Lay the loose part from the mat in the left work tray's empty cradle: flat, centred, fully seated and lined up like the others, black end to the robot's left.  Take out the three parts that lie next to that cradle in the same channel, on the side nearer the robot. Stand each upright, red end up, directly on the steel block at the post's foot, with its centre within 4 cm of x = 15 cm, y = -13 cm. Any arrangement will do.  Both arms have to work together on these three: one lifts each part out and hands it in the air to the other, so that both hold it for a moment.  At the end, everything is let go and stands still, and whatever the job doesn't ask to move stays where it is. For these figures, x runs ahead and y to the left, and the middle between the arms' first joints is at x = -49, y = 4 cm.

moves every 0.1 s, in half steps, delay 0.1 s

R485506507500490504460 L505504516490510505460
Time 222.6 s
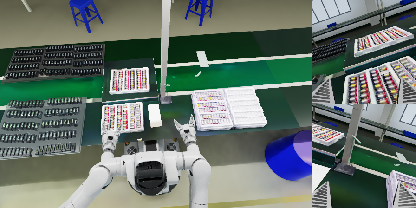C559 R543801400491536593594473520119e535766238 L415801388491536593595530498119e375739245

R471510515499482506460 L509506533479520510460
R464510521499478508460 L515504539475526512460
R464512521497476508460 L514502541475526512460e466522563
R464512521499478508463 L514500543477526514460e458516587
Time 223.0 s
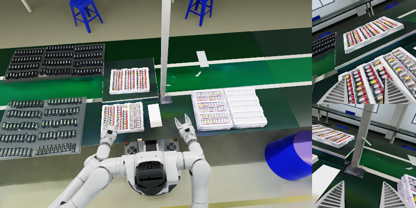C559 R537804403475537589591478535043e539773243 L417804394502552585592533477042e371739254

R464510521499478508486 L510498547479526514476
R464510521499476508500e544550546 L508498549479526514491
R464510521499476508500 L506498549477526514500
R464510519499478506500 L506498549477526516500
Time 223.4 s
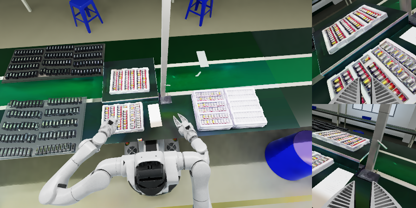C559 R529806406458536583585484550028e547783252 L419806402512567573583534455018e363735274

R464510519499478506500 L506500549477526516500
R464510519499478508500 L506502547477526514500
R466510521499478508500 L506504545477524514500
R466508521499476506500 L506506543477524514500
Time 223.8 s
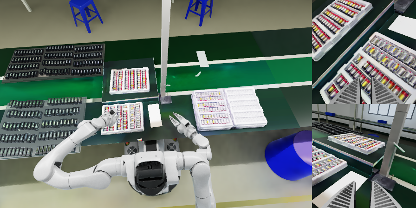C559 R521809409443534575577490563028e554791262 L421811408518581557571530436018e361723294

R466506521499476506500 L504480567477528516500e495546650
R466506521499478508500 L504468587472536520500e502536683
R466506519499478508500 L518466598466542521500e513510718
R462506519501476508500 L527460607460550525500e529478745
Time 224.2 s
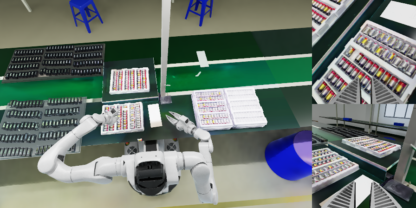C559 R514811412430532564566495575028e560796275 L420816410519586548566525429018e361727305

R462506519501476508500 L532456611455556528500e547446765
R464506519499476508500 L532454613451562534500e570412777
R464504517499478506500 L524452613448566540500e594382781
R464504519501478506500 L508454609448568546500e618358777
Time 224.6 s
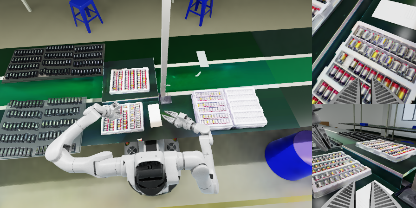C559 R506814414419529551553499585028e565799287 L426821418528590533556512418018e364731324

R462504517499476508500e538500568 L489456603447570554500e645342766
R464504517499478508500e544496570 L464462595451570558500e669330744
R470508517501478506500 L440466591455566560500e700320716
R468506517501478506500 L423470582459560559500e725328682
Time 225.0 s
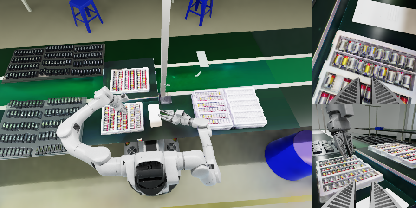C559 R498816416410524536538503593028e570800301 L436825425526597502530494405018e379722352

R466502519499478508500e523492576 L419472577467552553500e752356647
R464500517499478508500e527486577 L431486572483534539500e698410596
R478504518502482504500 L454496570500520524500e630462552
R485496515502488504500 L498502548507510507500
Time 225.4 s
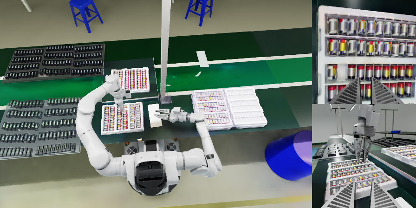C559 R491818418404520521522506597028e573799314 L425828434502599484511484402018e405708372

R483494511502488504500e514488547 L505528508
R477498506500486504500e518484548 L500538498
R491500515502490502500 L500536498e519510508
R491496513502492504500 L500530498e521506508
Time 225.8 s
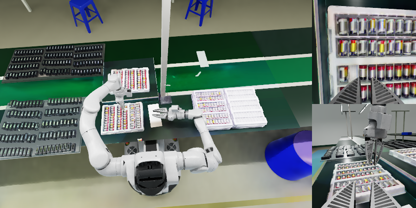C559 R487818418402517512514507599028e574797323 L425835434502599483510483402018e411709374

R485496507500492504500e509486535 L505512507
R484496505500492504500e517484532 L504508504
R497498512502494500500 L502508502
R495496512502496500500 L502508500
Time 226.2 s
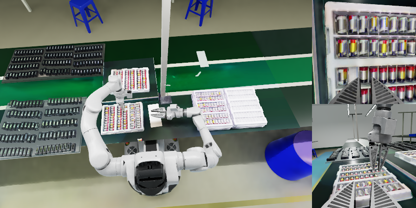C559 R484819419401515506508508599028e575795329 L426836435502599484509484402018e414710375

R492494505502496502500 L502508500
R490498501502494504500e512486525 L500510500e518496504
R490500501500494502500e516482527 L500510500e520494504
R507496517 L505496508
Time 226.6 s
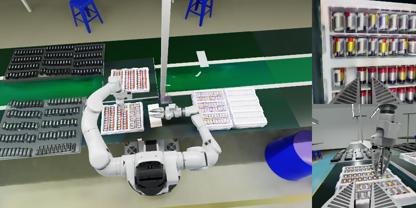C559 R482819418401513502503508600028e575794332 L425838434502599484510484402018e415711375

R501494510 L503498506
R500498504
hold
hold
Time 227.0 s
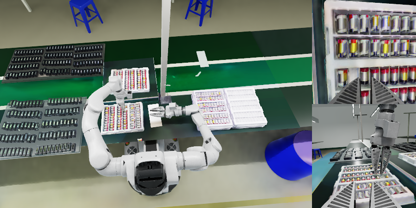C559 R482819419401514502503508600028e576793334 L426838435502599484509484402018e416710375

hold
L500506500
L498514500
L496518498
L496520498
L496518500
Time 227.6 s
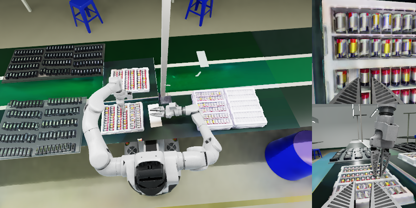C559 R482818419401513502503508600028e576793334 L425841435502599484509484402018e416712376

L498518500
L498518500
L498516500e514504503
L498508498e512500503
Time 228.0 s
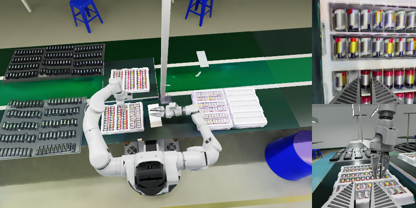C559 R482818419401513502503507600028e576793334 L425843435503599484510484402018e417714376

L498502500
L498496502
L498494502500500500494
L498494500500500500494
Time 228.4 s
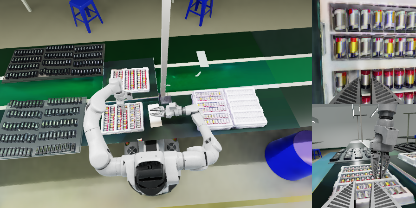C559 R482818419401513502503507600028e576793334 L425843435502599484509484402017e418713376

L498494502
L498496500
hold
L500498500500500500506
L500500500
L500504500
L500508500
L500500500
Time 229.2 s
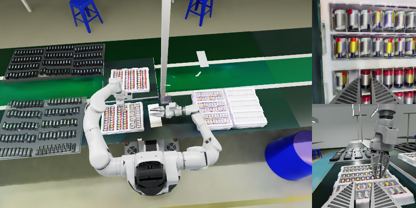C559 R482818419401513502503507600028e576793334 L425843435502599484510484402017e418713376

L500500500
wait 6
L500496500
L500492500
L498472500
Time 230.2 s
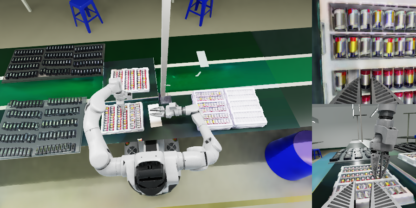C559 R482818419401513502503507600028e576792334 L425843435502599484509484402016e417712376

Re519488508 L496454500
Re523484508 L516446495501500486500
R509500507 L541446488502500472500
L533460493504500476500
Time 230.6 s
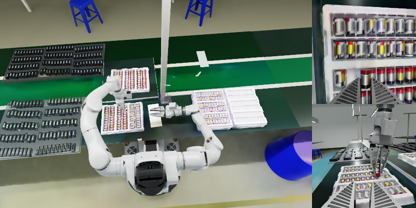C559 R482818420401513503504507600028e578791335 L429834433512598485507484402016e412706373

R498502496 L539470491504498476500
R498504498e521484508 L560474485505500470500e458480478
Re523482510 L547480486504500476500e469486483
R507494509 L547482488504500476500
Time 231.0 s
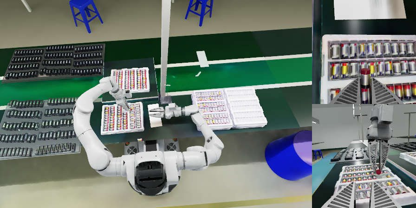C559 R482818419401514502503507600028e580790335 L438829430528595487505486401016e403703369

L562482483505500470500
L550486484502500476500
L550490482502502476500
Re515486509 L564488480505502470500
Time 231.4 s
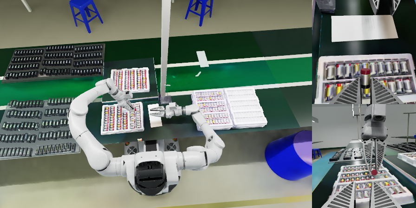C559 R482819419401514502504508600028e581789336 L449826428545589490501488401016e396703366

Re515484511 L550492480502500476500
R505496507 L548492482502500478500
L556490485502500474500
L552494482502500476500
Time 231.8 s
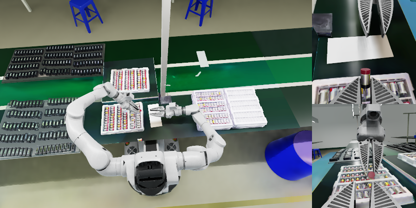C559 R482818420401514503504507600028e583787336 L461824424560579491499490400016e391707364

L527500488501500486500
Re511488509 L525496490501500488500e483522492
Re513486509 L529494492501500488500
R505498507 L521504488501500490500
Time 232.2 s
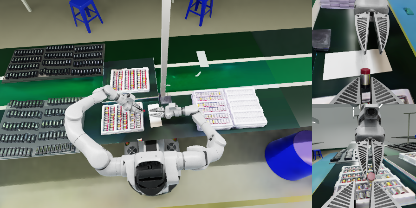C559 R482818419401513502503507600028e584787337 L467823422568573492498491400016e388711362

L519500492501500490500
L519498494501500492500
L516498495501500494500
L514496495501500494500
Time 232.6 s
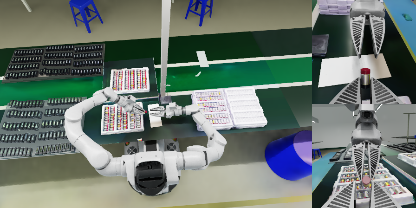C559 R482819419401513502503507600028e585786337 L470823421571570493497492400016e386713362

Re509488509 L512496497501500494500
Re509488509 L512498497501500494500
R503496506 L512498499501500494500
L508498499
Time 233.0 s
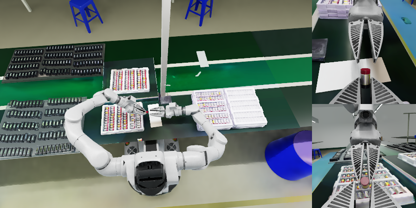C559 R482818420401513503504507600028e586785338 L472823420574567493497493400016e386714362

R498504498 L504498500
hold
hold
hold
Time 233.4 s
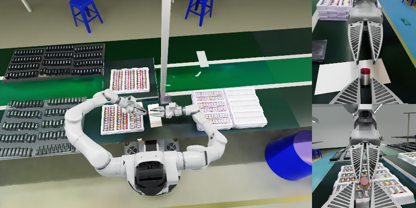C559 R482819419401513502503507600028e586785338 L472823420574567493497493400016e386715362

hold
hold
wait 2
R492504501500498502500
R482510504
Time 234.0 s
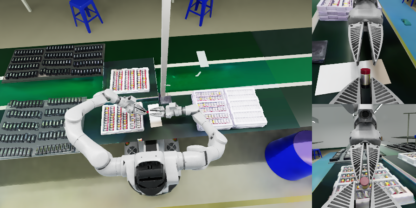C559 R482819420401513502503508600028e585785338 L473823420574567493497493400016e386715362

R474508502
R472506498
R482504498
R488504497
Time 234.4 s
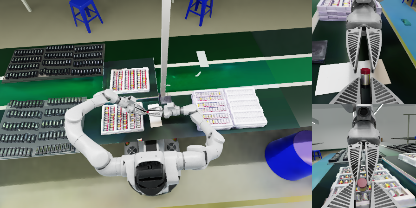C559 R477820421401512502503508600028e582786340 L473823420574567493497493400016e386715362

R494504495500498498486
R496504496500498498486e506494503
R498504496500500498493
hold
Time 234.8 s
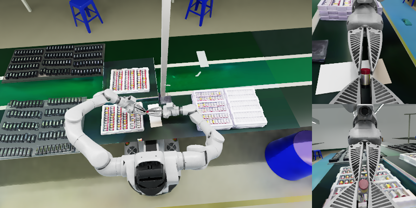C559 R477820420401513502503507600018e582786340 L473823420574567493498493400016e386715362

hold
hold
R498504498500500500506
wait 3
L500498498500502500514
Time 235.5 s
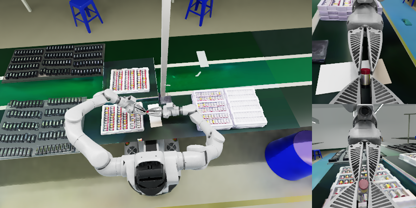C559 R477820420401512502503507600018e583786340 L473823420574567493498493400016e386715362

L500498498500502500509
hold
L498500504
hold
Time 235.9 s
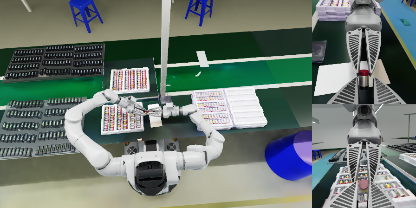C559 R476820420401512502503507600018e583785340 L473823420574567493497493400025e386715362

hold
R529498511499504492500 L474498502499500508500
R558494521497510484500 L448496501498500518500
R558492521497510484500 L448496501498498520500
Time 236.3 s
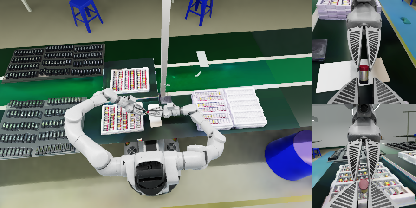C559 R481820422402518505506507600018e587783339 L468823420570571492497492400025e386712361

R554496529496510482500 L449494506498498522500
R554496543494514479500 L441500507496498526500
R546490542495512484500 L451500506496500522500
R542492544498512482500 L451504508498500522500e506484501
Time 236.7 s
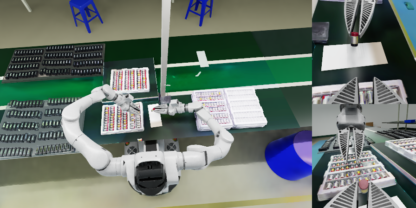C559 R491821428406531512515510598018e595776338 L458822421559580491499489401025e387706360

R545494554496514478500 L443510511498500526500e510484503
R538492548498510482500 L453508510496498520500
R536496551498510482500 L453510512498498522500
R537500561498514478500 L443516513498498528500
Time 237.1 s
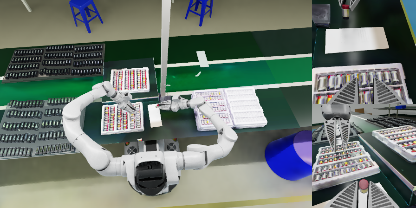C559 R499822438412544518525510596018e598770341 L448824423546588490502488401025e390703362

R530498551498512482500 L455510512498500522500
R528502551498510482500 L455514514496500522492
R531508561496512478500 L444522515496498526492
R523502556498512482500 L455520512498500522500
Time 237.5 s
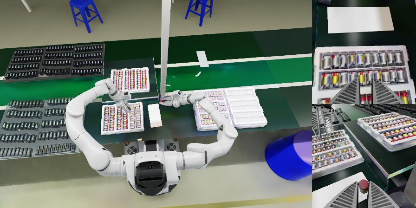C559 R506825449422558524535507593018e596768347 L438827426531594488504486401017e395701365

R517504556497512484500e473500534 L459524510498500522500
R517516554498512482500e467504537 L459528512496498524500
R510512549497510484500 L463528511496498522500
R503502530499506490500 L478520504497500514500
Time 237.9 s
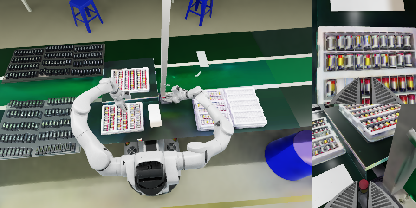C559 R510828459433568529543504590018e591767353 L431831429517598487507485401017e402702369

R498504524499506492500 L484520501497500512500
R498516520499506492500 L484524501499500512500
R494516518499506492500 L486526499499500512500
R497512514499504494500 L488522501499500510500e531506513
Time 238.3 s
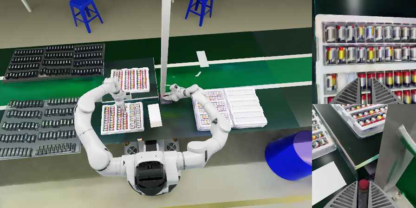C559 R510831463438572531547502588018e588767357 L429834429510598485508485402017e407703371

R497508512499504494500 L488518501499500508500e529504511
R499508512498504496500 L495508508
R497506508498502496500 L495508506500500504500
R499504508 L494510501499498506500
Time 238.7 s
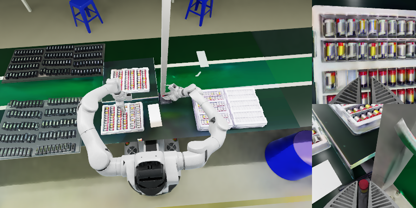C559 R510834465441575531549502587018e585768359 L427837430506599485509485402017e411704373

R497502508500502496500 L494512497499500506500
R497504508 L492512499
R497504506498502498500 L492510499500500504500
R500500504 L492508501e516502505
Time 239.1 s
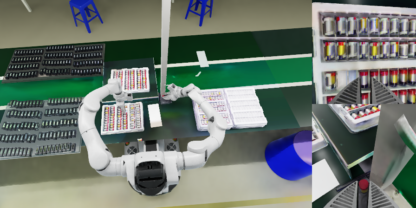C559 R509835466443576532550501587017e584768360 L427838429504599485509484402017e413705373

L494506501e514500503
L499498506
hold
hold
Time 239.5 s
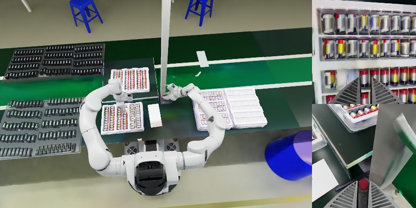C559 R510835466443576532550501587017e583768361 L427839429503599484509484402017e414705374

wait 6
R500504500
R500508500
R500512500
R500512498
R500512498
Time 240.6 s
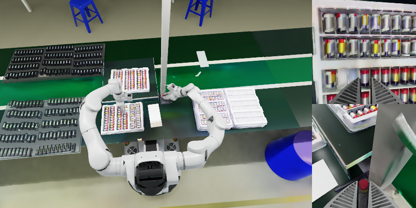C559 R509836466443576532550501587017e583768361 L426839429502599485509485402017e414705374

R502512498
R502512498
R502512500
R502514500
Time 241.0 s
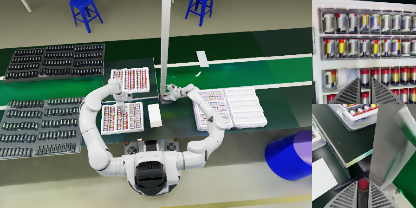C559 R509837466443576532550501587017e583769361 L426839429502599485509485402017e414705374

R500512498
R500514498
R500500500
R500500500
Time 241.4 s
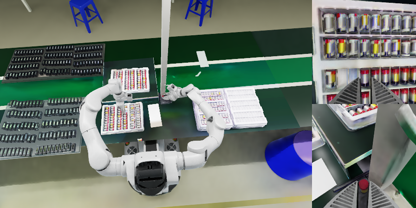C559 R509837467443576532550501587017e583769361 L426839429502599485509485402017e414705374

hold
hold
R502504498
R502504498
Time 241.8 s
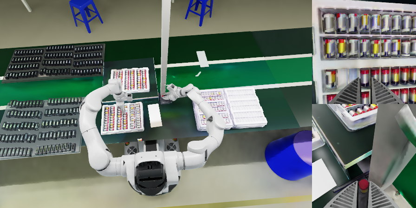C559 R509837467443576532550501587017e582769361 L426839430502599485509485402017e415705374

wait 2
L500504500
L498512500
L496518500
L496518498
L498518498
L498520498
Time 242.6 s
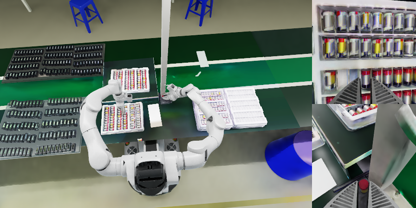C559 R509837467443576532550501587017e582769361 L426842430503599485509485402017e415707374

L498518498
L498510498
L498504498
hold
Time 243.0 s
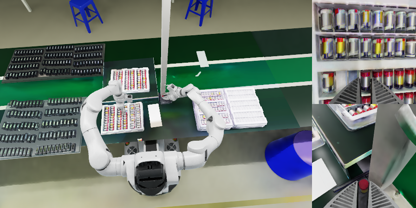C559 R509837467443576532550501587017e582769361 L426843429503599485510484402018e415708375

L498502500500500502494
L498502500500500502494
hold
hold
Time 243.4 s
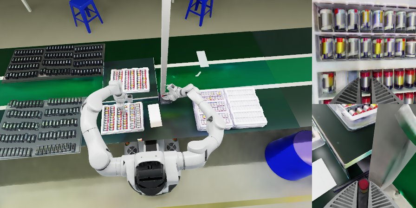C559 R509837467443576532550501587017e582769361 L426843429502599485509484402017e415708375

hold
L498502500500500500506
hold
hold
hold
L500500500
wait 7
R500502500502500500516 L500496500
R500500500502500500516 L500492500
R502498500500500500511 L500472500
R502494502 L500452500
